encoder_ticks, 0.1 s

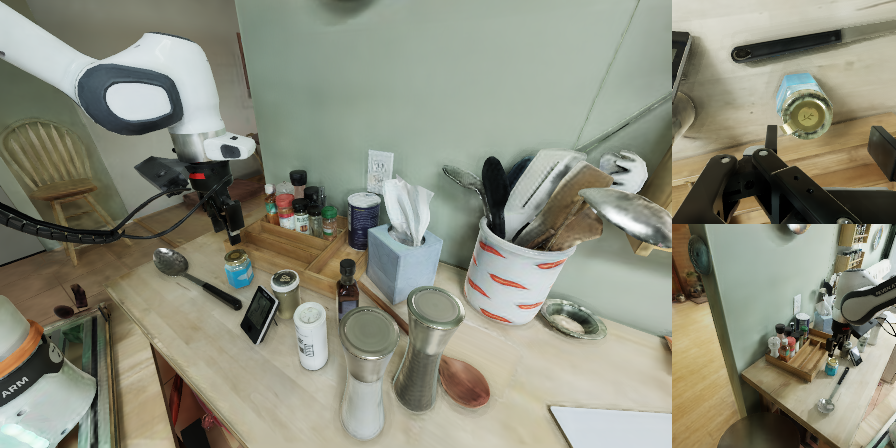R joints 3 -28 1 -160 2 133 -5, 354 28 132, -1 1 -100, -11 99 1, 70. Camera 243 -482 424, 54 67 -51, 77 -64 -3
2084,1726,2059,232,2074,3558,1992,70

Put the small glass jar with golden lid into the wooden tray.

2079,1727,2053,223,2066,3574,1977,70
